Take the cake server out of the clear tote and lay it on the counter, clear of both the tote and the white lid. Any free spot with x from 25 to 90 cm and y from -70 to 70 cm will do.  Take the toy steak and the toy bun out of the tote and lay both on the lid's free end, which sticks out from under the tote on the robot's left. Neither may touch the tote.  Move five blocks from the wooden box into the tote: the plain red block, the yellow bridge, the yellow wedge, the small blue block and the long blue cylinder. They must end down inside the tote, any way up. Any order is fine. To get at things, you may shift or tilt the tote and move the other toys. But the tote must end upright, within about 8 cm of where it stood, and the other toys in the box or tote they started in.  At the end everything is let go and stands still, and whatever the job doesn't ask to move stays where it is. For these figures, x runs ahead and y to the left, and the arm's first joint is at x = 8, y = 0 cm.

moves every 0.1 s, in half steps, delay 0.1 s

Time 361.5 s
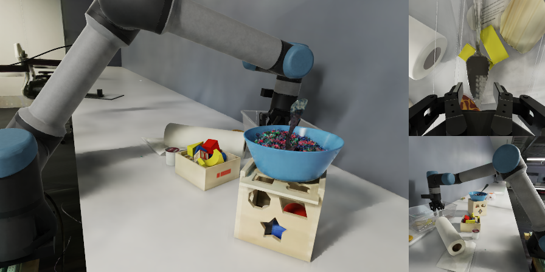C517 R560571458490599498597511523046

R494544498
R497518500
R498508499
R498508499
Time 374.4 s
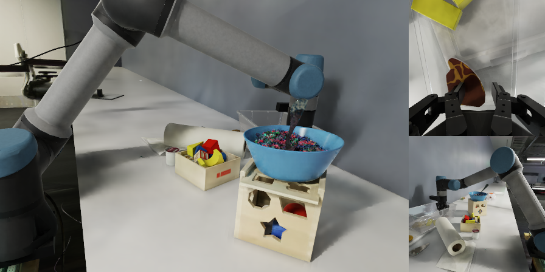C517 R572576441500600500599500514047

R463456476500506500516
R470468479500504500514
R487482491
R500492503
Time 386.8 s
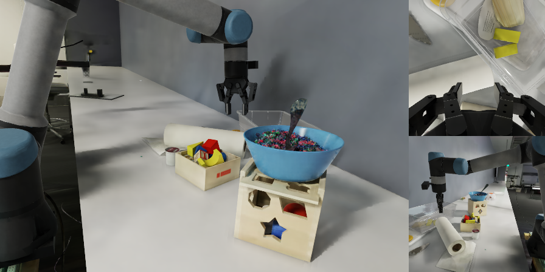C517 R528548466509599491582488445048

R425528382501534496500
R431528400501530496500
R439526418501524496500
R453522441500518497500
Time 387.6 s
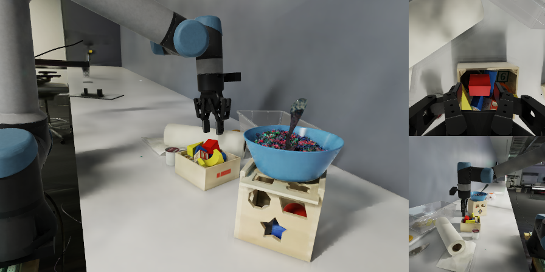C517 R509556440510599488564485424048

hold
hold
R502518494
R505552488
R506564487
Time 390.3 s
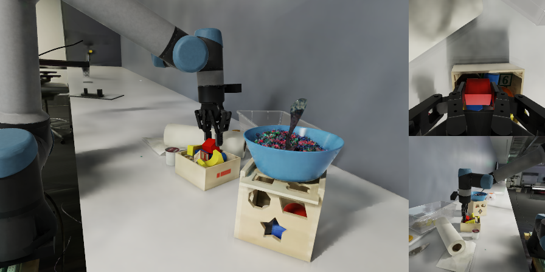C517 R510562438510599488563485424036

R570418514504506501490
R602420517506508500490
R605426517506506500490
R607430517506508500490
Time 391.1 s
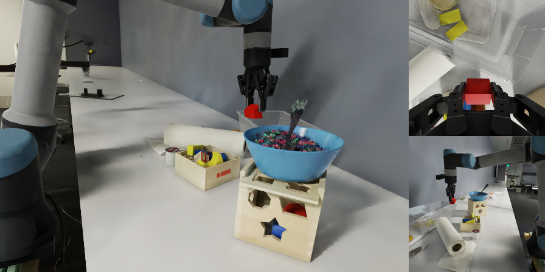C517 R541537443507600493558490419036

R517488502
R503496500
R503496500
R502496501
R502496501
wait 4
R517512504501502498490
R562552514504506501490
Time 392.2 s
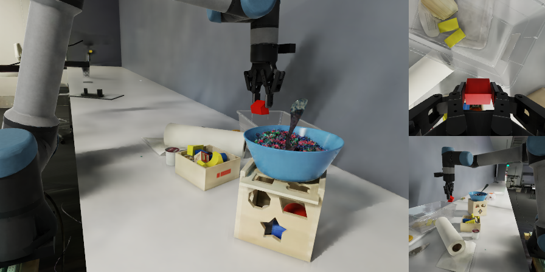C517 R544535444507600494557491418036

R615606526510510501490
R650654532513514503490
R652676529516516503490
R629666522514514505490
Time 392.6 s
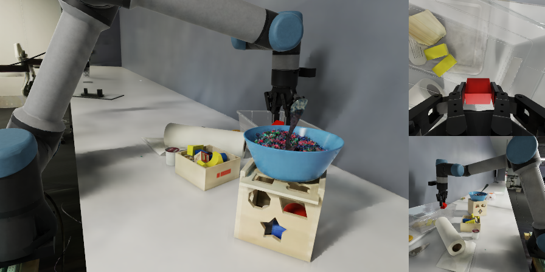C517 R565555449506600500551497414036

R585620513510510504490
R539558504
R508516499
hold
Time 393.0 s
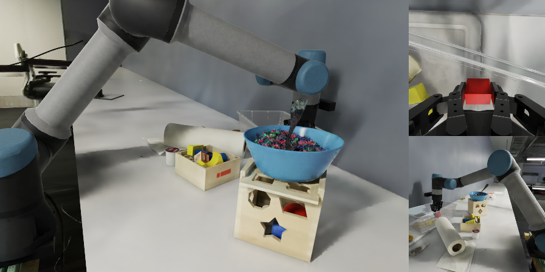C517 R579574451504600505547503412036

hold
hold
R501500498500500497514
R501500498500500500513
R500498500500500500513
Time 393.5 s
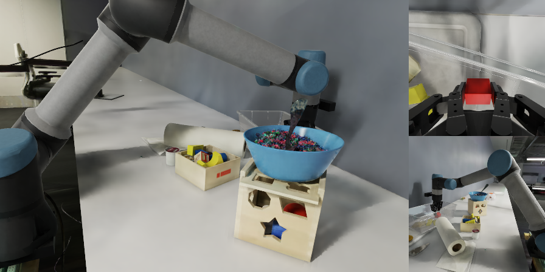C517 R579574451505600505546502411039

R500500500500500500507
R498476499
R497448500
R474416496499494502493
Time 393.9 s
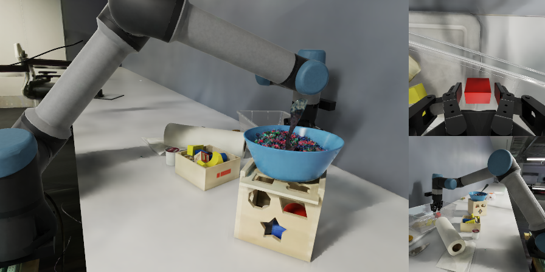C517 R579572451505600505546502411049

R454406492497490500493
R433400489496484499485
R427406489496484499491
R436424492496486502488
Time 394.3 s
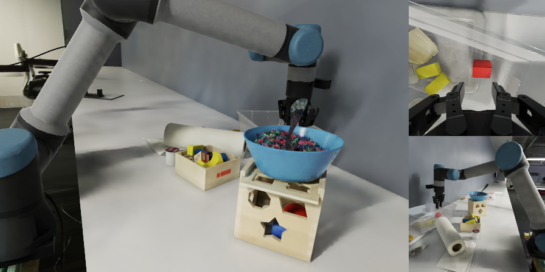C517 R570556449504600504552501415038

R450440494496490502500
R473468498499494502500
R486486501
R497498503
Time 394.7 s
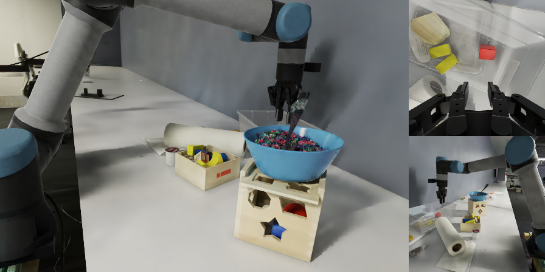C517 R563546447503600502557500418030

hold
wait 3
R489492498498508496500
R479486497498514493500
R466476494498526490500
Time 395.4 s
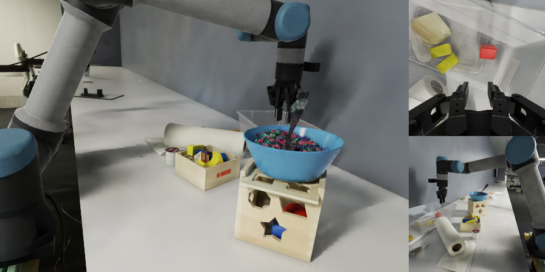C517 R562546447504600502556500417030

R460470494498530490500
R464472493498528490506
R473480495498522493506
R486490498498512496505
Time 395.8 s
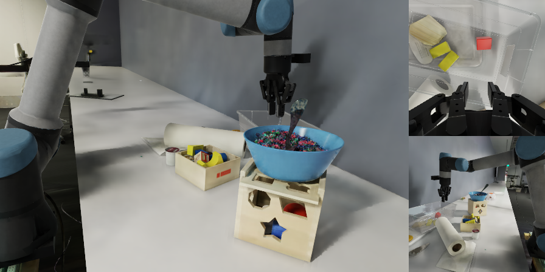C517 R555541446510599499540495408033

R493496499
hold
hold
hold
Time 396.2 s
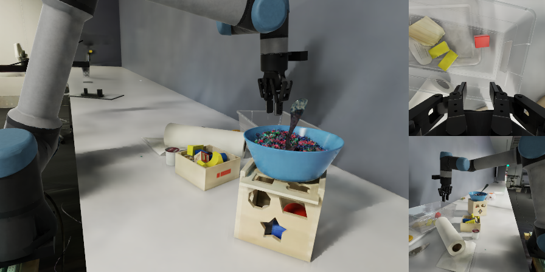C517 R553540446511599498536494407035

R497502500
R486506501498508499500
R470510501497516497500
R453516499495524496500
R440520498494530495500
R429524496494536492500
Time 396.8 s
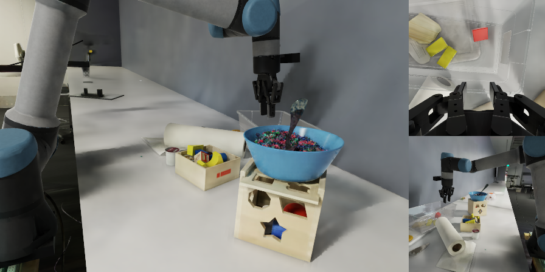C517 R547542446513599495526491404035

R419528493492542491500
R410532491492546488500
R406534487493548486500
R404534483494546482500
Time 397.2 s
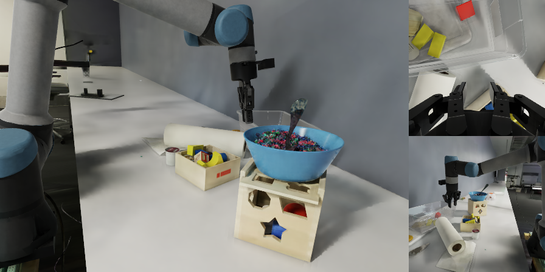C517 R532548444516598486498486401035

R402534478494546482500
R405534475496544480500
R410532475497542482500
R419530474499538480500
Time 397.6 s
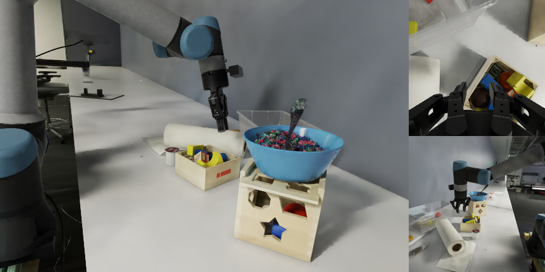C517 R515554440522595477468485406035

R428526477499534483500
R442522479500528484500
R456516483499520489500
R474510490501512493500
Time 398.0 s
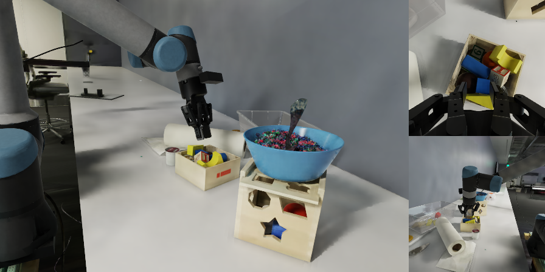C517 R502559436527592472448489415035

R487506497500506497500
hold
hold
hold
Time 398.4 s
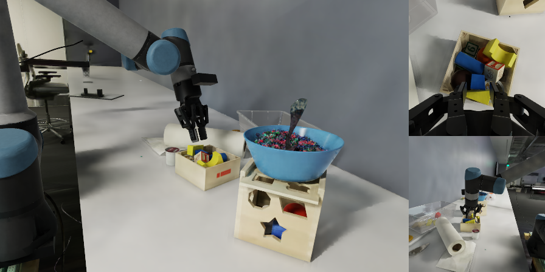C517 R500560435528591470445490417035

hold
R504512498501498498500
R511536491505494497500
R516554485510492495500
R513550485510492495500
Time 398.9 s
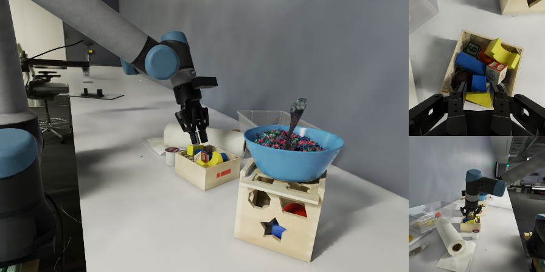C517 R501563434530591473446493416035

R500500500500500500500
R500500500500500500500
R500474506
hold
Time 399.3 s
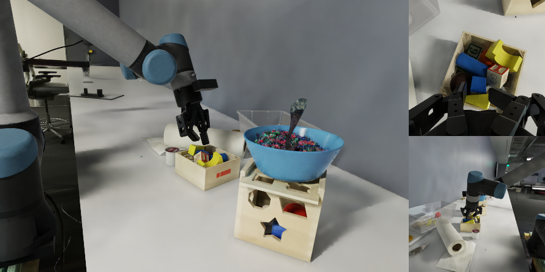C517 R502563434532591474447494415035

hold
hold
hold
R501500498502500507500
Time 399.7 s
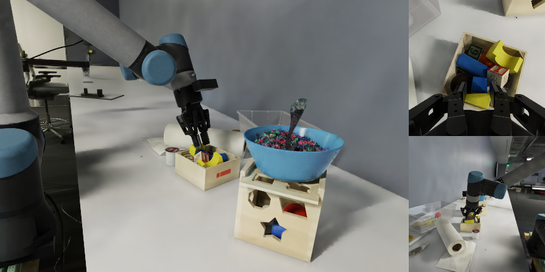C517 R502563434532591474447495415035

R501500498504500511500
R503500497507500514500
R504500498505500512500
R505500497505500515500
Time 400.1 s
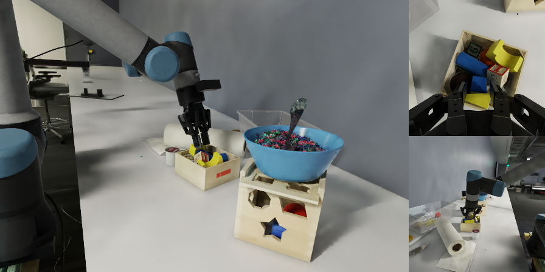C517 R502563433527594477448494415035

R505500497506500518500
R505500497507500519500
R505500497508500518500
R505502497510500519500
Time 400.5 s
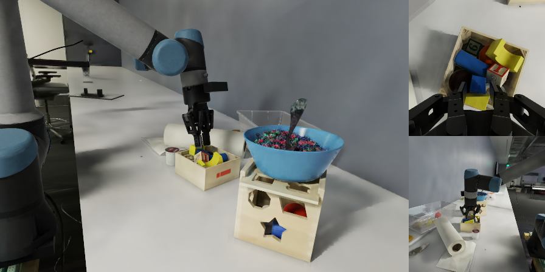C517 R502563433516597480449491415035

R505502497510500522500
R504502498507500517500
R504500498503500508500
hold
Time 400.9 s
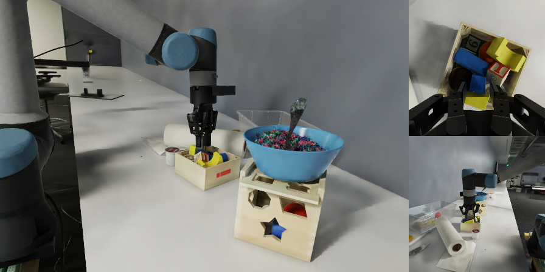C517 R503564433505599486450490414035

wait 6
R500502500498500499500
R500504500
R499506502497502497500
R499506502
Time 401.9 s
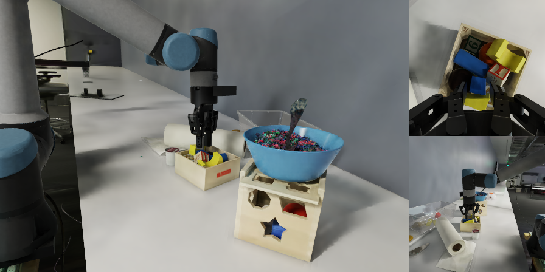C517 R503564433505599485450490414035

R497506500
R497508500497500500500
R497508500
R497508500496500499500
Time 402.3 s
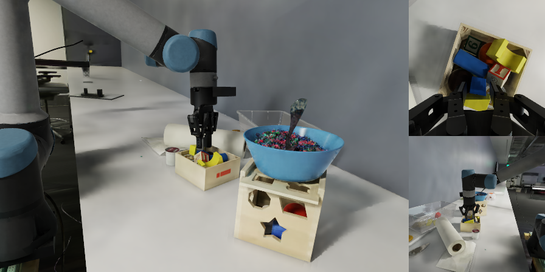C517 R503565433506599484449489415035

R499506502
R497508500497502497500
R496508502
R496508502497502497500
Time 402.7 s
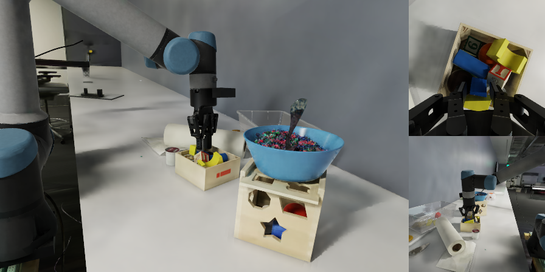C517 R503566433507598482448488415035

R496508502
R497508500496500499500
R497508500
R497508500497500497500
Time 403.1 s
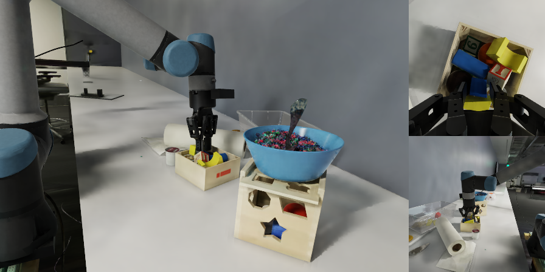C517 R503567432507598480448487416035

R497506503
R496504502
R496502502
hold
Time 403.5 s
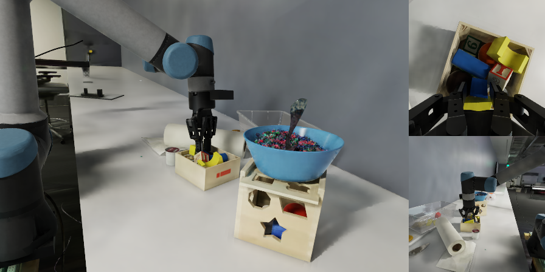C517 R503568433508598480447487416035

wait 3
R500500500498500499468
R500500500500500500468
R500500500500500500469
R500500500499500502478
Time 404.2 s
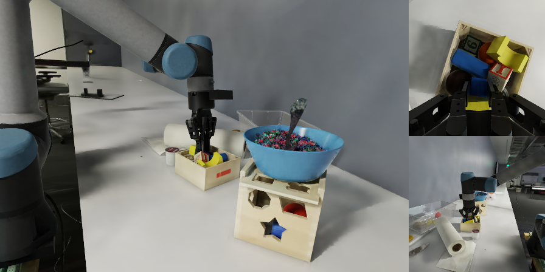C517 R503568433509597479447487416026

R500500500499500502478
R500500500500500500478
hold
hold
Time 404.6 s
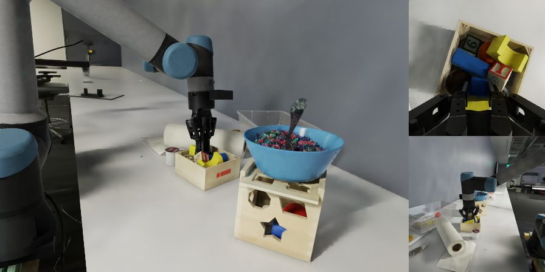C517 R503568433508597479447487416026

hold
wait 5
R510478498
R518456494
R546434505500494497490
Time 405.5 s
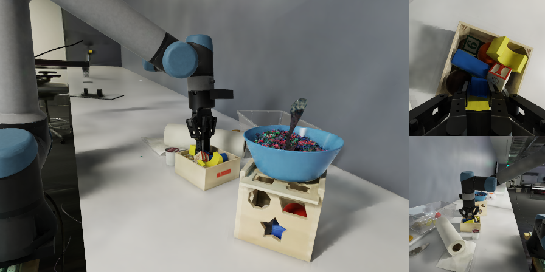C517 R503566433508597479447487416026

R565428520500490497490
R585428537501484496490
R586436541501482496490
R588440545502480494490
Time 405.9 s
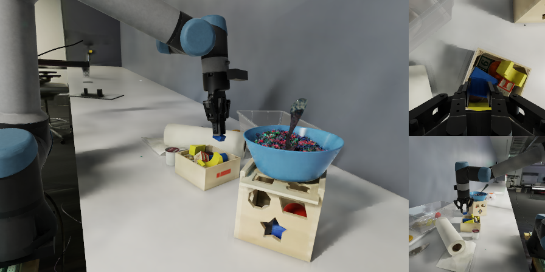C517 R516553436512597480453488413026

R587442544502480494490
R585442545502480494490
R584442544501480496490
R569454536500484497490
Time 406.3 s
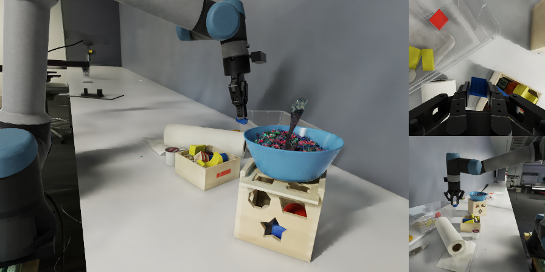C517 R532542444518597483464491407026

R554464529501488498490
R525484517501494498490
R509494508
hold
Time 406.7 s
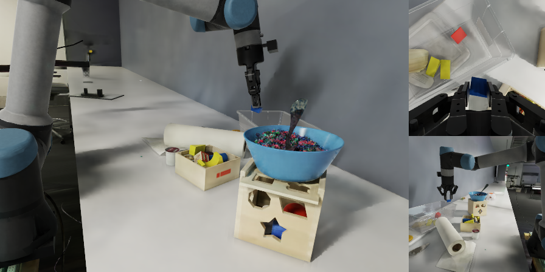C517 R541536449520597485470492405026

hold
hold
R518514510500494500490
R563554534503482497490
R618608560505466491490
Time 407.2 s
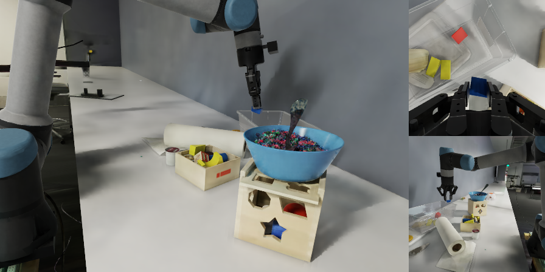C517 R543538450521597486472492404026

R653652577506454487490
R651670576505450486490
R625658564503456487490
R579612540502470491490
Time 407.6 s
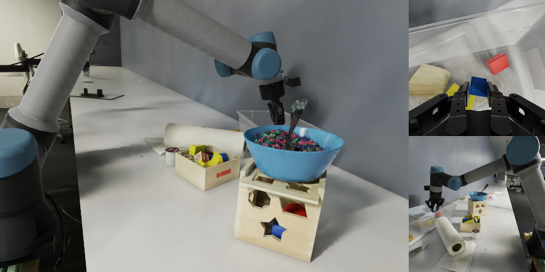C517 R565560461530595495496496400026

R537552516501486496490
R511512502
R504500498
hold
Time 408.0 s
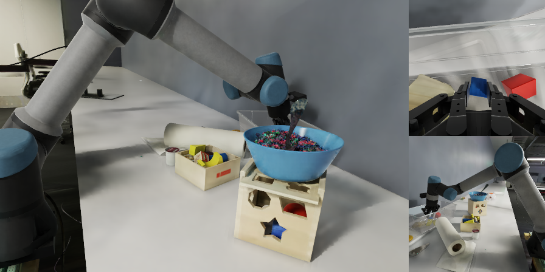C517 R575574467534594500509497400026

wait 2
R501502498500500500514
R501500498500500500513
R500500500500500500513
R500500500500500500507
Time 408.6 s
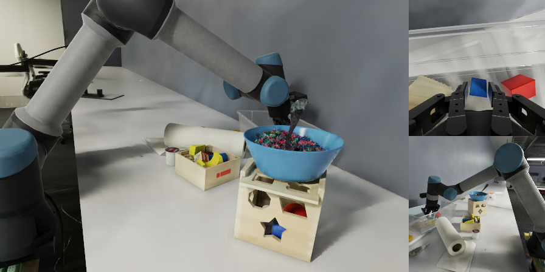C517 R575574466534594500509497400035

R498474499
R496446499
R465422485499490504500
R434418475498482509500
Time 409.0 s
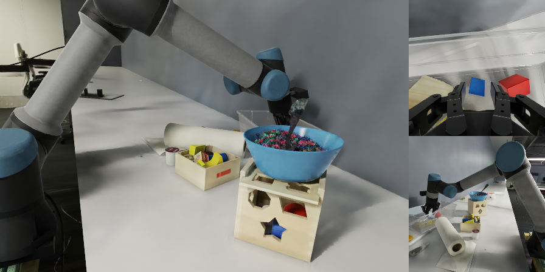C517 R574569466534594500509497400038

R408420465496474510500
R404424464496474510500
R401430462496472510494
R401430459495474512494
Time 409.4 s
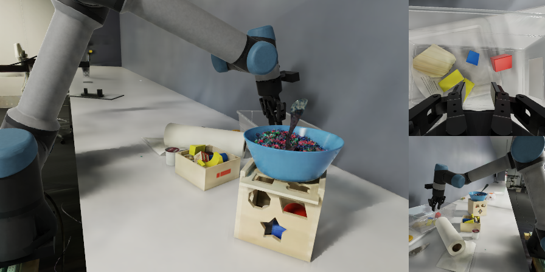C517 R561557461528596503523496403038

R418442466496478510494
R434452475498484509500
R465476488499490504500
R482488493
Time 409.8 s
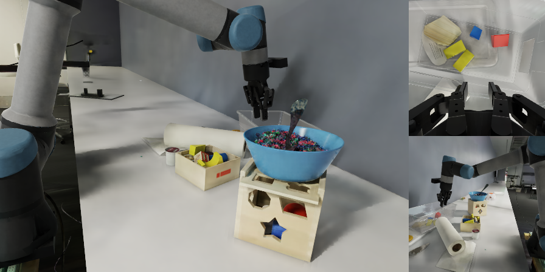C517 R545546455520598504537496407032

R497498497
R497498497
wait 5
R488502495499498502500
R455510479498488506500
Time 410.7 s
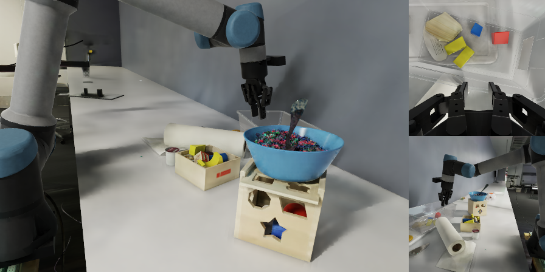C517 R544545454520598504539496408032

R411522459494474510500
R370534442491462516500
R344544436491458519500
R337548435494456522500
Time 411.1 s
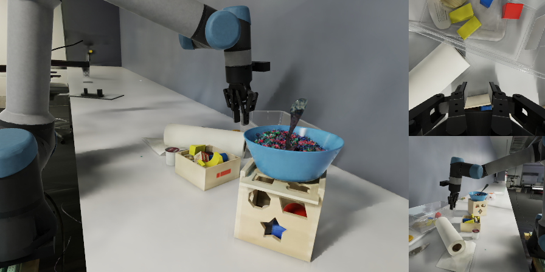C517 R526550446512599502554496416032

R346548443497458519500
R372542455498466517500
R416530472499478510500
R464514487500490506500
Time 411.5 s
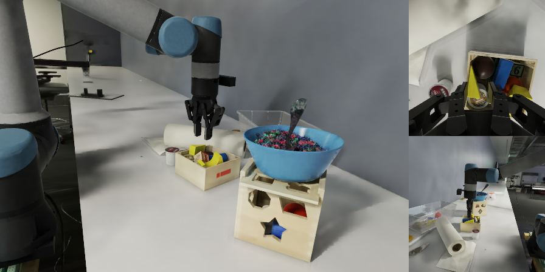C517 R502558437500600502572501431032

R493504496
hold
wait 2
R502514501498500499500
R500538503497496497500
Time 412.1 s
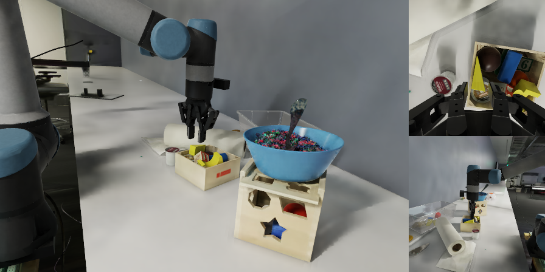C517 R497560435498600502575503434032

R499548504497496497500
R497532503
R499512502
hold
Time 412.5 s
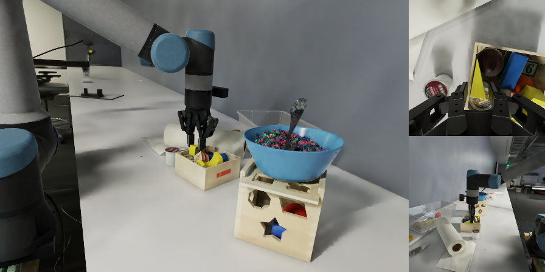C517 R497565435500600500576501435032

hold
hold
R499502502500498500468
R500502500500498500468
R500500500500500500469
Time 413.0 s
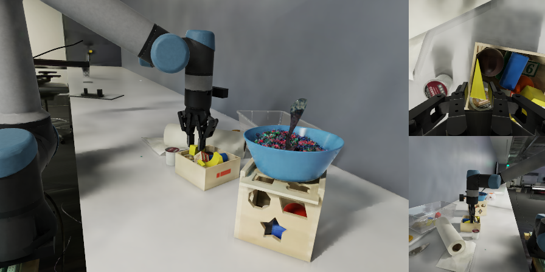C517 R497566436500600500576501435026

R498500499500500500478
R497500500500500500478
R500500500500500500478
hold
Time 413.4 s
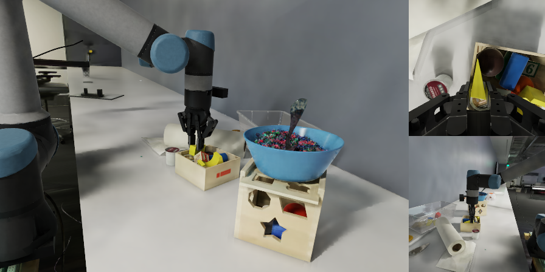C517 R497566436500600500577501436022

hold
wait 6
R505474491
R512446484
R539424507
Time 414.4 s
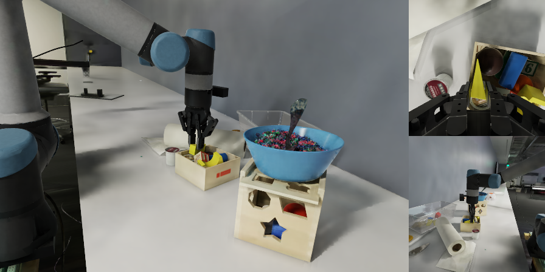C517 R497563435499600500576501435022

R562422538503500503490
R581424562
R583428567505500504490
R581432571505500504490
